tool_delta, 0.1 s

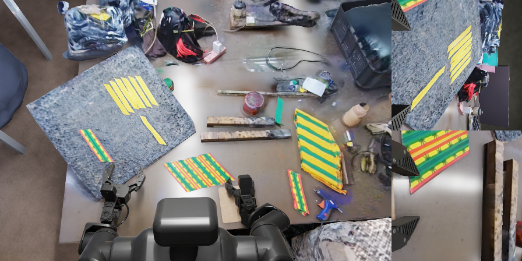R 191 1287 339, -7 73 68, 100 1 10, 67. L -282 1163 383, 9 28 96, 100 0 -10, 108. Camera 1301, 0 91 42, 100 0 0

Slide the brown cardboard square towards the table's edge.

R486495493499500500499
